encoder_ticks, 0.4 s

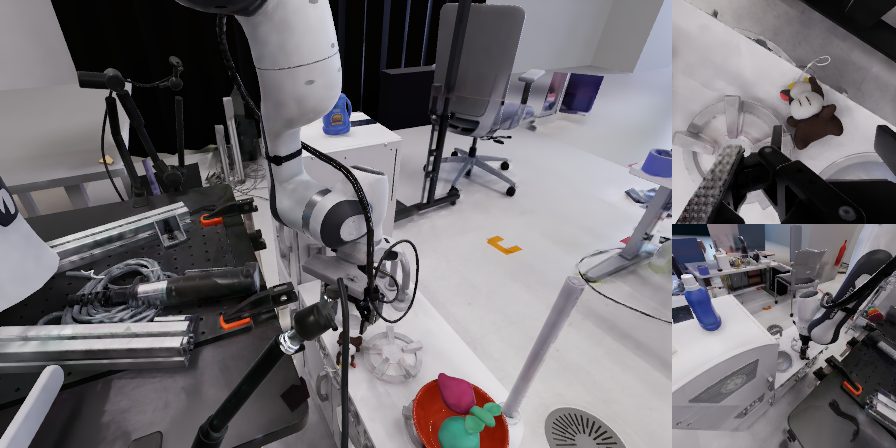R joints 1 71 -1 -100 -23 161 -11, 508 5 88, -15 -14 -98, -56 83 -3, 74. Camera 301 -487 701, 29 78 -55, 94 -34 0
2061,2857,2042,914,1784,3875,1927,74

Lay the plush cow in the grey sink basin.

2058,2987,2037,1039,1783,3887,1917,73
